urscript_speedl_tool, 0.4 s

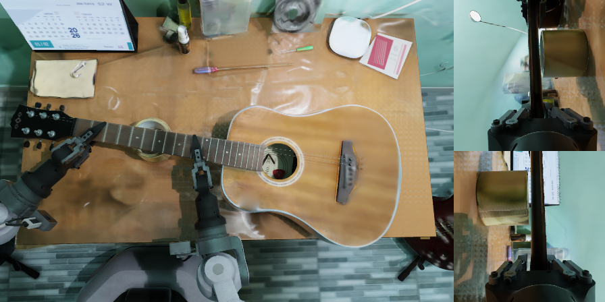R -40 783 163, -19 0 98, 0 -100 1, 28. L -241 779 192, 72 1 70, -1 100 -1, 20. Camera 869, 4 98 18, 100 -4 0

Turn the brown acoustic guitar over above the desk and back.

speedl(in_tool([0.001, 0.028, 0.024, 0.11, 0.00, 0.06]), a=5) # right
rq_move(255) # right
speedl(in_tool([-0.018, -0.032, 0.009, -0.11, 0.00, -0.07]), a=5) # left
rq_move(255) # left
